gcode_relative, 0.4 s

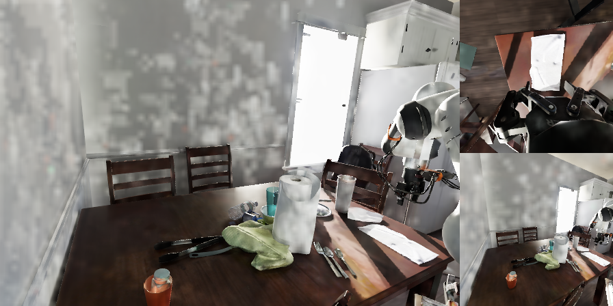R 689 150 176, 0 0 -100, -85 53 0, 88. Camera -564 188 587, 78 59 -22, 61 -79 5

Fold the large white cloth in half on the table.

G91 G1 X0.0 Y-0.3 Z-0.2 A0.0 B0.0 C0.0 S87.9
